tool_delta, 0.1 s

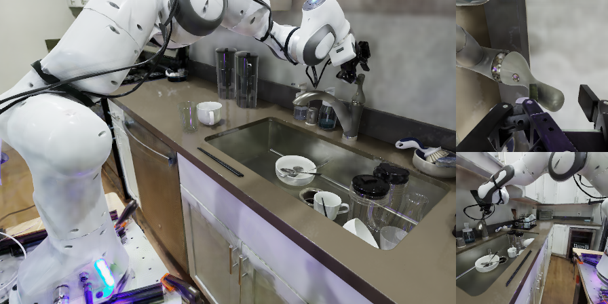R 454 223 951, 66 66 37, 57 -75 33, 49. Camera 467, -1 48 88, 100 1 0

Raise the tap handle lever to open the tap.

R500476502502500500499
